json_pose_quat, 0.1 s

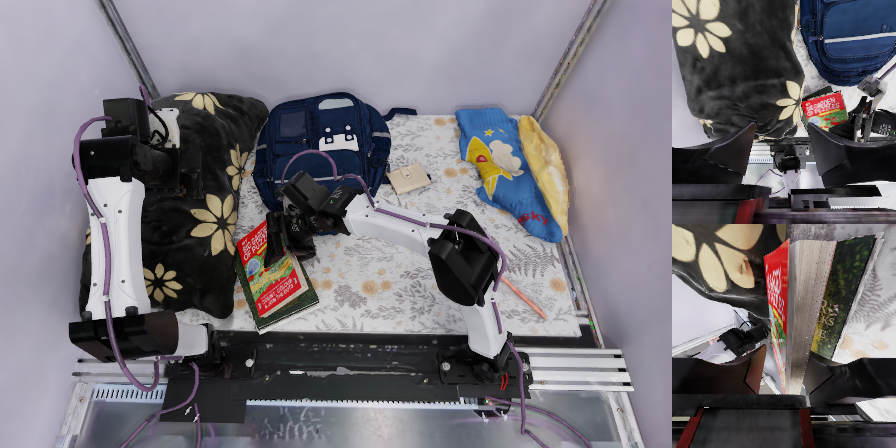R 200 158 125, -5 68 -73, 30 -69 -66, 53. L 272 335 297, 56 0 -83, 0 -100 -1, 83. Camera -186 4 946, 51 2 -86, 2 -100 -2
{"right": {"position": [0.200, 0.158, 0.125], "rotation": [0.365, -0.918, -0.153, -0.032], "gripper": 0.053}, "left": {"position": [0.272, 0.335, 0.297], "rotation": [0.003, -0.957, 0.003, -0.290], "gripper": 0.083}}

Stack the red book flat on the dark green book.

{"right": {"position": [0.209, 0.137, 0.100], "rotation": [0.386, -0.907, -0.166, -0.024], "gripper": 0.062}}
